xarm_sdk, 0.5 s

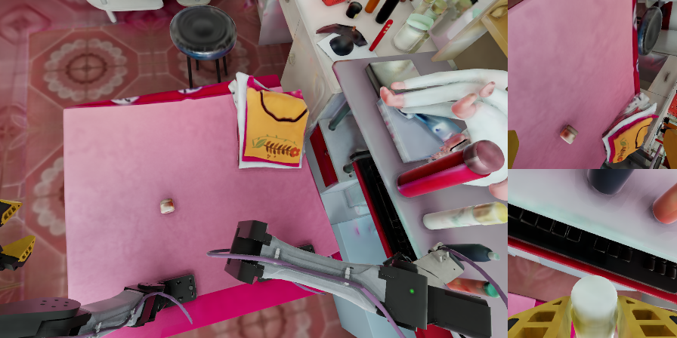R -60 -407 244, -1 -68 -74, -92 -29 27, 25. L 235 408 204, 66 -37 -65, 61 -25 75, 93. Camera 87 -19 776, 29 -17 -94, -22 -97 11
right.set_servo_cartesian([-59.6, -407.2, 243.8, 159.7, -38.3, -59.6])
right.set_gripper_position(232)
left.set_servo_cartesian([234.8, 408.4, 204.0, 130.9, 3.7, 63.6])
left.set_gripper_position(850)

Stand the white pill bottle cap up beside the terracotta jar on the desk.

right.set_servo_cartesian([-127.3, -439.9, 306.7, 142.7, -51.5, -49.4])
right.set_gripper_position(0)
left.set_servo_cartesian([234.9, 408.2, 204.0, 130.8, 3.7, 63.6])
